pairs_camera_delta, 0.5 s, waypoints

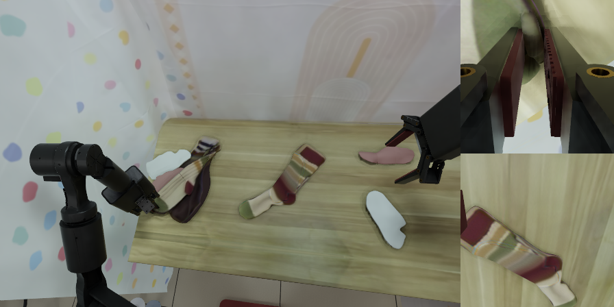R 375 22 627, -8 43 90, -2 90 -43, 84. L -233 160 820, 5 42 91, -70 66 -26, 12. Camera 807, -11 -44 -89

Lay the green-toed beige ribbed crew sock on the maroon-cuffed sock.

R: position x=+0 y=+0 z=+0 rotation rx=+0.0 ry=+0.0 rz=-0.1 grip=+1 | L: position x=+1 y=-17 z=-22 rotation rx=-0.1 ry=-0.1 rz=+0.0 grip=-12
